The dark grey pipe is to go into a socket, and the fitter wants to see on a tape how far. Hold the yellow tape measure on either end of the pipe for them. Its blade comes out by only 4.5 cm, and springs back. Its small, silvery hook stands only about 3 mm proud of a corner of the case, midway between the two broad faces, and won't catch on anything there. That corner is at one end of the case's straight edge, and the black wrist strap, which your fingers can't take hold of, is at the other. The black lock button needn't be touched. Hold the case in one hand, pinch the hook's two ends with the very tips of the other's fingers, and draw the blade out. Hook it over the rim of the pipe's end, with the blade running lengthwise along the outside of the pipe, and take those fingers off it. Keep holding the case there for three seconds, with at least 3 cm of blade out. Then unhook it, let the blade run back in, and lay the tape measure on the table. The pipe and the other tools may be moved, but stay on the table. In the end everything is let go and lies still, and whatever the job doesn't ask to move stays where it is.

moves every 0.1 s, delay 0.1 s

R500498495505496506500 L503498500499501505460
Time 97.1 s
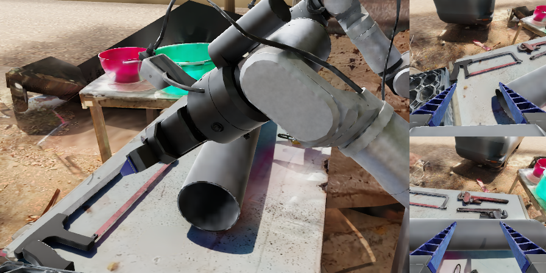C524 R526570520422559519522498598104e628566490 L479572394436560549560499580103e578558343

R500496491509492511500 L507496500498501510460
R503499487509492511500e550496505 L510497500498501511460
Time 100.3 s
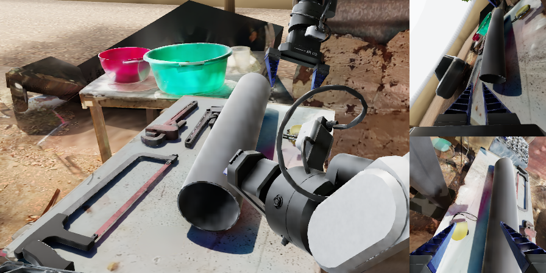C524 R559583501488575435403476491104e626492547 L514579391468525592565576502022e570504310

R511517511506486491500 L510507497495510504500
R511516510506487491500 L509507497495509503500
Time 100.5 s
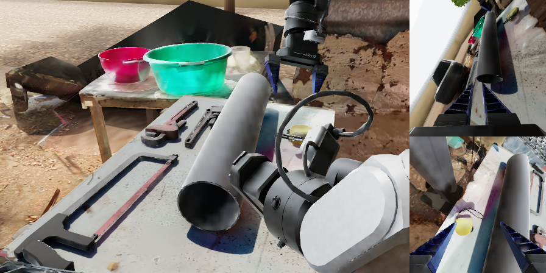C524 R562586503500578437403484480104e621494547 L516580390474528593563577494022e568504310

R508514509505489493500 L507506498496508503500
R507511507504492494500 L506504499497507502500
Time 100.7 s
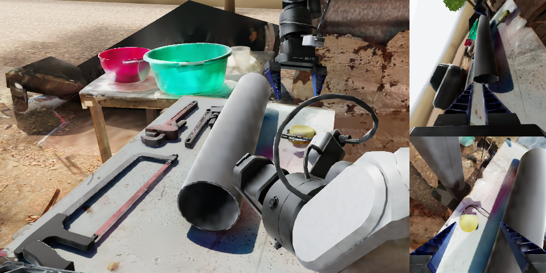C524 R564588505506579440404488474104e618495546 L517581390478529593561578490022e567504311

R504507505503496497500 L502503499498503501500
R503505503502496498500 L502502499498502501500
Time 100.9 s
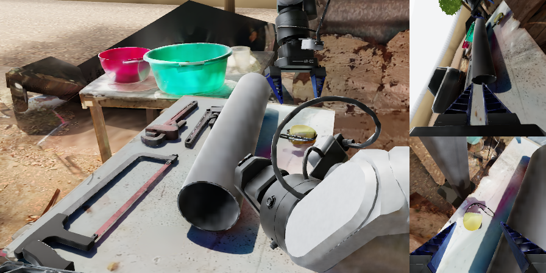C524 R565590506511581442405491471104e615496546 L518582390481530593560579487022e567503311

R504506504502495497500 L503502499498503501500
R503506503502495497500 L504502499499504501500
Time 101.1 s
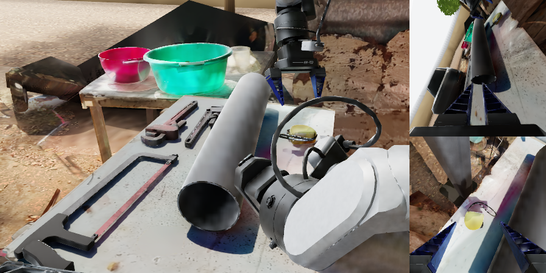C524 R566591506515581443406494467104e614497546 L518582390482532593559579485022e566503311

R503505503502496498500 L503502499499503501500
R503504503502496498500 L502502499499502501500
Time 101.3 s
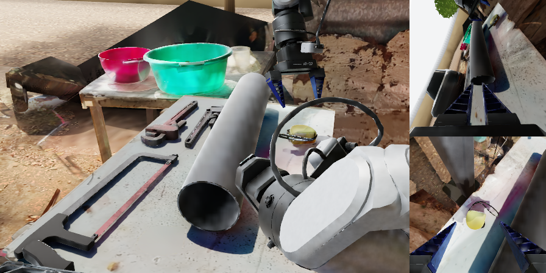C524 R567592507517582445407496464104e612498545 L519582389484532593558579483022e566503311

R503504503501497498500 L502502499499502501500
R502504502501497498500 L502502499498502501500
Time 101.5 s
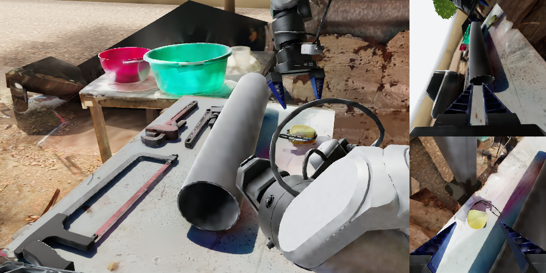C524 R567593508520582446407498462104e611498545 L519583389485532593558580481022e566503311

R503504502502497498500 L502502500
R501502501
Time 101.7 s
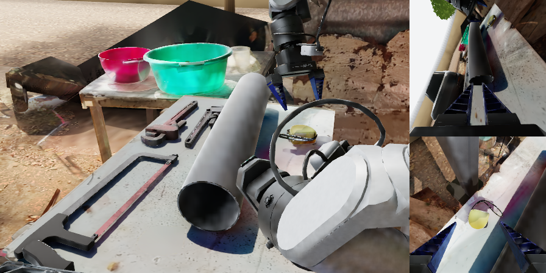C524 R568594508522582447408499460104e610499545 L520583389486534593557580480022e566503311

hold
hold
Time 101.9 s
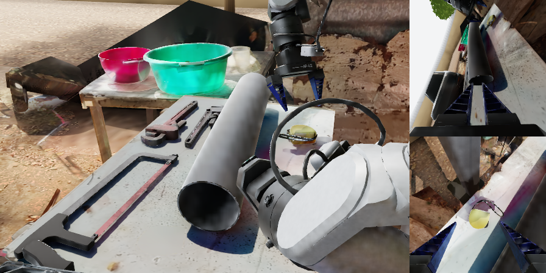C524 R568594508521582447408500462102e610499545 L520583389486534593557580480022e566503311

hold
R500503498499508500492
R499506497499515500492
R502507497498518499500
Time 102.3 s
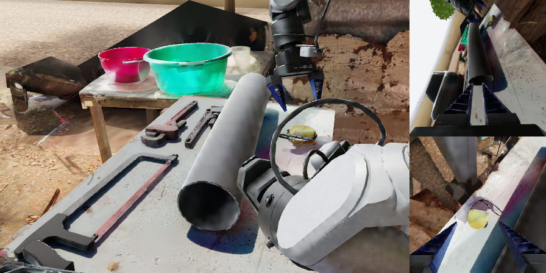C524 R567595507515582444404499473096e613499545 L520583389486534593557580480022e566503311

R502506496498518499500
R502507497499518500500
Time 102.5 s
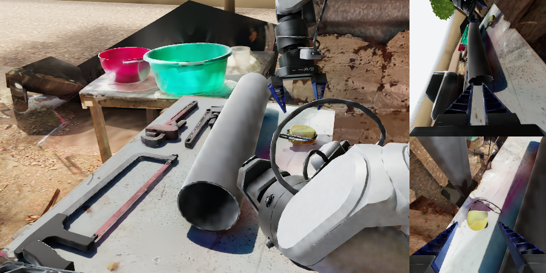C524 R567596507509581442401500484096e616498546 L520583389486534593557580480022e566503311

R501507496499518500500
R503507496498518499500
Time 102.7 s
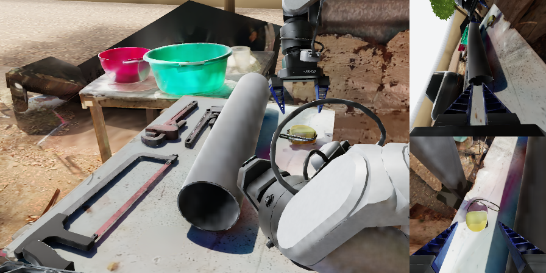C524 R567598506501581441400499497096e619498547 L520583389486534593557580480022e566503311

R502507496498518500500
R503509497499518500500
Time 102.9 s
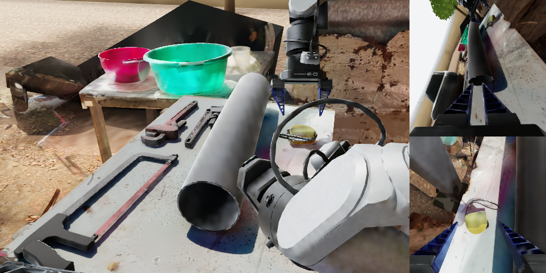C524 R566599506493580441401499511096e623497547 L520583389486534593557580480022e566503311

R503509496498517499500
R503509496498515499500
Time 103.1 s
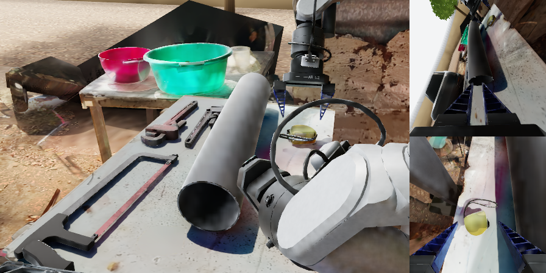C524 R567601505485580441403499523096e625497548 L520583389486534593557580480022e566503311

R502509498499514500500
R502510498499511500500
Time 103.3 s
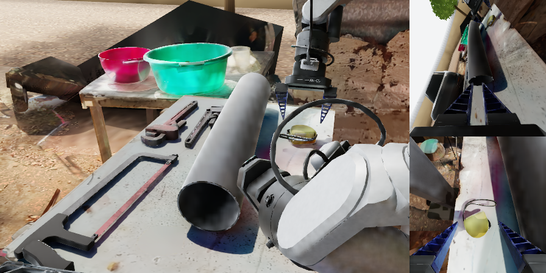C524 R566603505478579443406499535096e628497548 L520583389486534593557580480022e566503311

R503510498499508499500
R502510498499506499500
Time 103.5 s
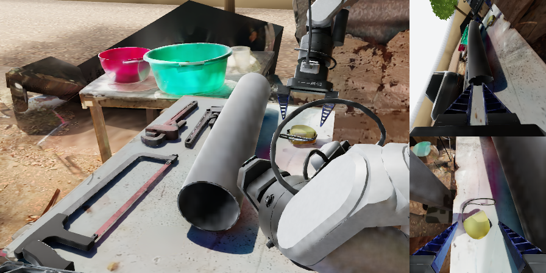C524 R567605505476579444408500540096e628498548 L520583389486534593557580480022e566503311

R502510498499504500500
R501510499
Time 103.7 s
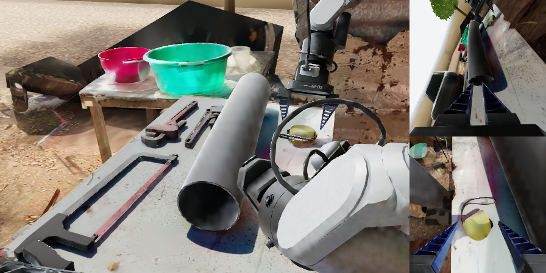C524 R567607504474579444409500542096e628499548 L520583389486534593557580480022e566503311

R501510500
R500506500
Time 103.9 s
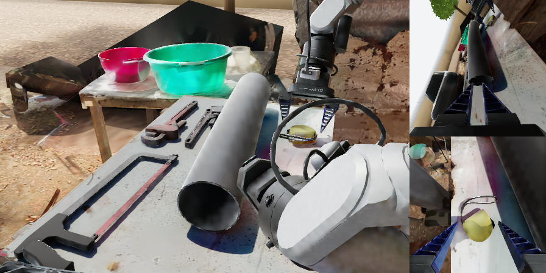C524 R567609504474579444409500542096e628500548 L520583389486534593557580480022e566503311

R500505500
R500506500
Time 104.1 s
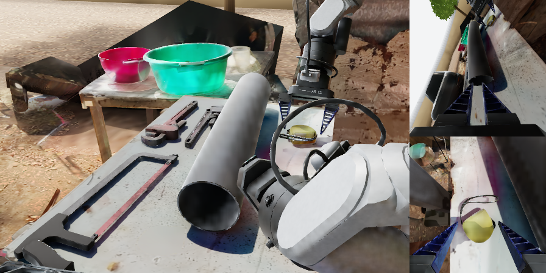C524 R567610504474579444409500542096e628501548 L520583389486534593557580480022e566503311

R500506500
R500506500
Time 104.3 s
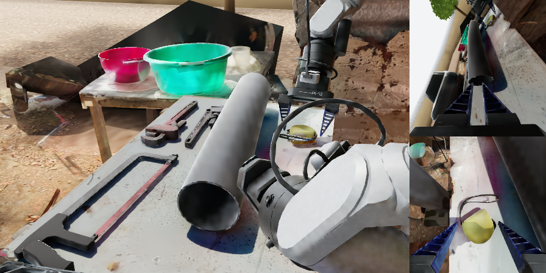C524 R567611504474579444409500542096e627501548 L520583389486534593557580480022e566503311

R500506500
R500507500
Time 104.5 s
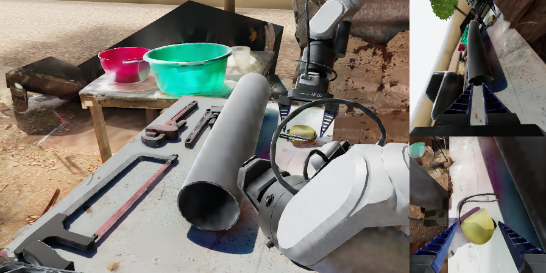C524 R567612504474579444409500542096e627502547 L520583389486534593557580480022e566503311

R499504500
hold
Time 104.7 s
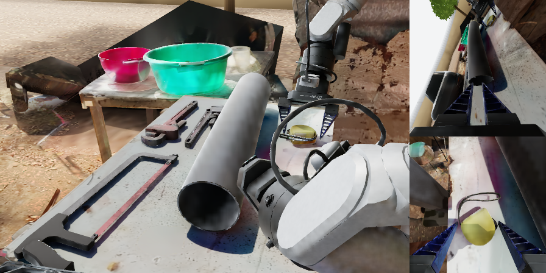C524 R567613504474579444409500542096e627503547 L520583389486534593557580480022e566503311

hold
hold
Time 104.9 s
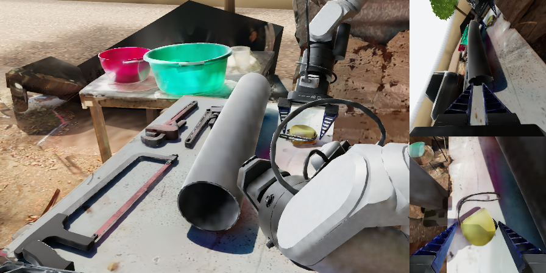C524 R567613504474579444409500542096e627503547 L520583389486534593557580480022e566503311

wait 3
R499501501
R498501501
R499500500500500500460
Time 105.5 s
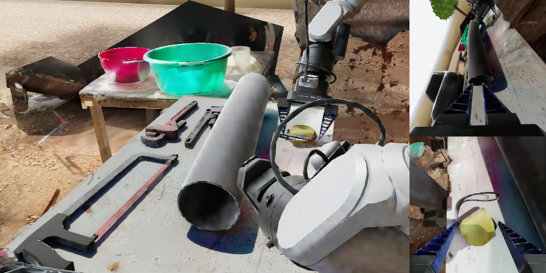C524 R566613505474579444409500542096e627503547 L520583389486534593557580480022e566503311

R500499500500500500460
R500499500500500500460
